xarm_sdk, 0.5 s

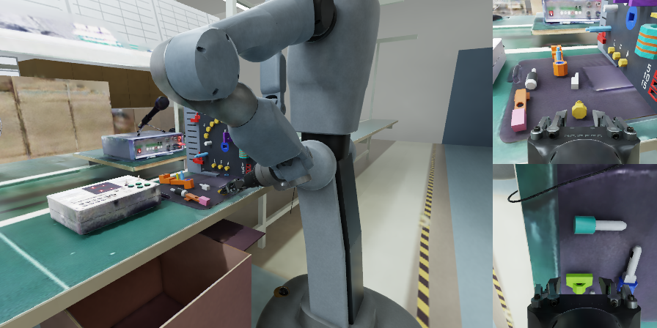R 305 -316 17, 5 -50 -86, 100 9 1, 60. L 255 182 19, 86 -15 -48, -16 -99 1, 42. Camera -273 801 309, 57 -79 -24, -81 -59 0
right.set_servo_cartesian([304.9, -316.0, 16.8, 179.4, 30.2, 95.0])
right.set_gripper_position(498)
left.set_servo_cartesian([254.7, 182.1, 18.7, 179.3, -61.2, -8.8])
left.set_gripper_position(344)

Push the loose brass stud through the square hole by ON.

right.set_servo_cartesian([305.2, -318.1, 13.9, 179.4, 30.3, 95.0])
right.set_gripper_position(0)
left.set_servo_cartesian([259.8, 182.3, 18.3, 179.7, -61.6, -9.1])
left.set_gripper_position(0)
